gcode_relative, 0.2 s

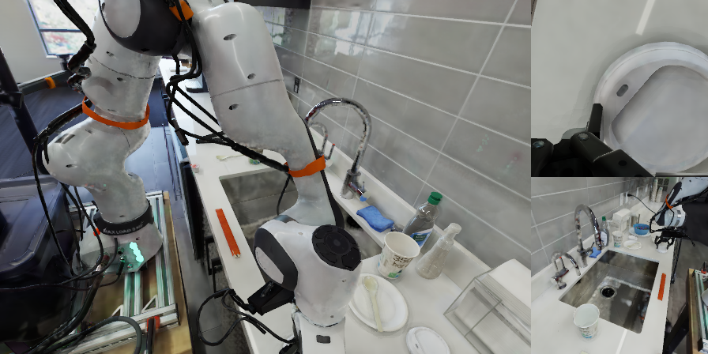R 321 -418 14, 0 0 -100, 94 34 0, 78. Camera 126 -602 628, 33 76 -56, 93 -36 6

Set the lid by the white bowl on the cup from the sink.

G91 G1 X-0.5 Y13.0 Z30.1 A0.0 B-0.1 C0.4 S54.9
